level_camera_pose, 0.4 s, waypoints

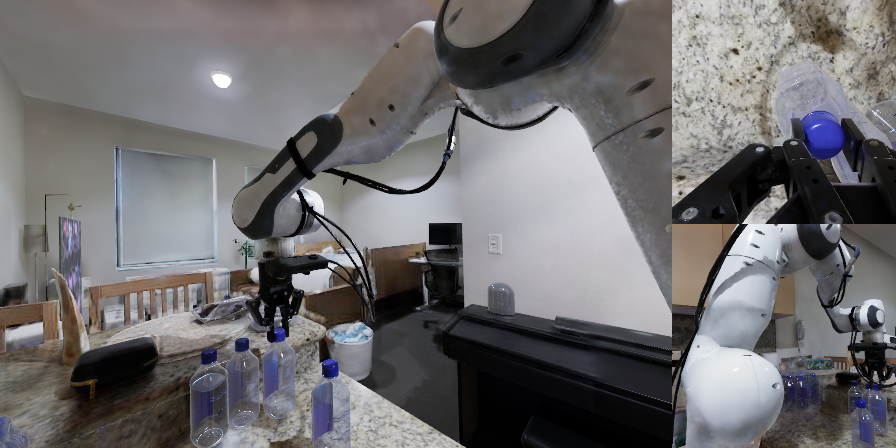R -135 241 572, 3 100 -1, -74 1 -67, 32. Camera 435, 0 -1 100, 100 2 0
R466560393503600499426501433032

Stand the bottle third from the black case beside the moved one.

R475559365500600499426500433032
